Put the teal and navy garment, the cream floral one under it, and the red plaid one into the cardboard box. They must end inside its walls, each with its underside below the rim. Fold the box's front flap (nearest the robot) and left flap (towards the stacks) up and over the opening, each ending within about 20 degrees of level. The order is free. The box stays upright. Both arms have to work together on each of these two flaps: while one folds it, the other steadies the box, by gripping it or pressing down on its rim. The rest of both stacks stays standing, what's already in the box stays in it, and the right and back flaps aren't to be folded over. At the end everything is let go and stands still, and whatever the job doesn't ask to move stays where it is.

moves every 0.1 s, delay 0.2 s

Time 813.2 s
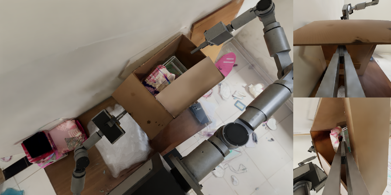C580 R558681338432569475564572527000e628627291 L478690270575508566566500425000e412709153

R502503500 L514453510
R502503500 L519454515
R502503501 L525462520
R502502501 L529467524
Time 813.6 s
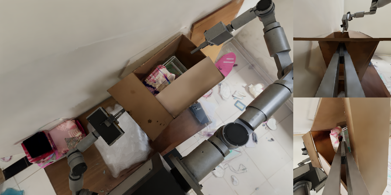C580 R558681338432569475564572527000e628627291 L481670272574508566566501425000e415704163

R502503500 L534478527e528478530
R502503500 L537486530e527478526
R502502501 L538498530499500502500
R502503501 L537508530498500503500
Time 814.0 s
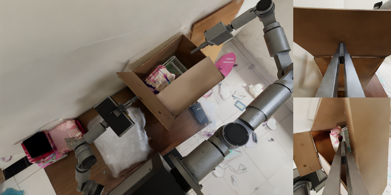C580 R558681338432569475564572527000e628627291 L495659283574508566566501425000e425696177

R502503500 L532520525495500505500
R502503500e500500500 L516516512496500504500e496488512
R502503501 L514520511496500504500e493488512
R502502501 L512527511496500506500
